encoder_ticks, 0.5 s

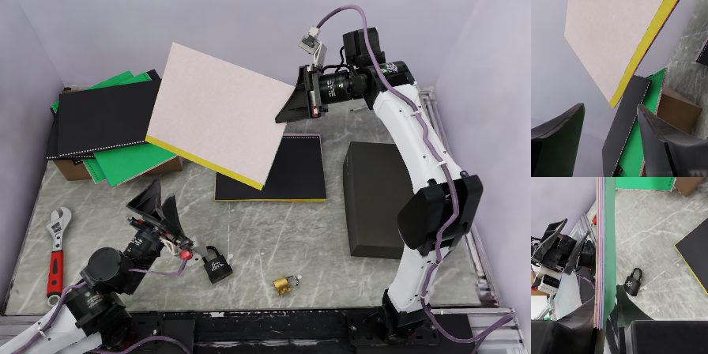R joints 15 106 111 -52 -60 7, 357 -55 326, 10 93 -36, 60 -34 -72, 9. L joints -48 16 6 18 -19 72, 225 182 243, 86 -48 15, -5 -38 -92, 51. Camera -186 5 971, 52 -3 -85, -2 -100 2
2218,3258,3308,1454,1361,2131,9,1504,2232,2118,2257,1834,2868,51

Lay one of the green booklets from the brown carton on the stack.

2224,3281,3323,1375,1349,2415,0,1506,2236,2123,2262,1831,2871,52
